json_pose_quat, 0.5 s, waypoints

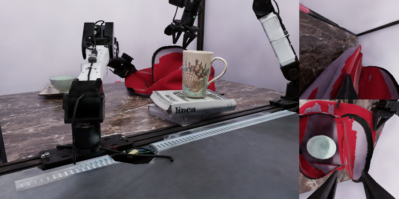R 399 -157 213, 35 10 -93, 91 20 36, 55. L 568 -21 88, 33 -87 -36, -21 -44 87, 0. Camera -552 563 269, 83 -49 -25, -51 -86 -1
{"right": {"position": [0.399, -0.157, 0.213], "rotation": [0.107, 0.612, 0.768, 0.152], "gripper": 0.055}, "left": {"position": [0.568, -0.021, 0.088], "rotation": [0.528, 0.825, 0.000, 0.201], "gripper": 0.000}}

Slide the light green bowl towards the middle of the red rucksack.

{"right": {"position": [0.379, -0.154, 0.220], "rotation": [0.079, 0.616, 0.767, 0.159], "gripper": 0.056}, "left": {"position": [0.568, -0.021, 0.089]}}
